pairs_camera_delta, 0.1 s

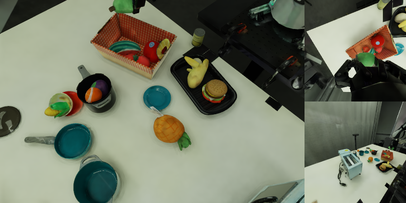R -65 -315 659, -11 40 91, 44 84 -32, 59. Camera 650, 0 -45 -89

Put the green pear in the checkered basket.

position x=-10 y=+4 z=+16 rotation rx=+0.5 ry=-0.7 rz=-2.6 grip=-41
